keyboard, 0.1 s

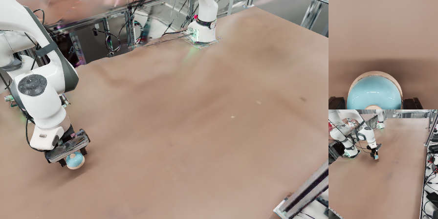R -334 746 452, 0 100 0, -80 1 -60, 59. Camera 796, 0 73 68, 100 0 0

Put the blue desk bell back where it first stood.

> d12 r2 w9 q2 x40
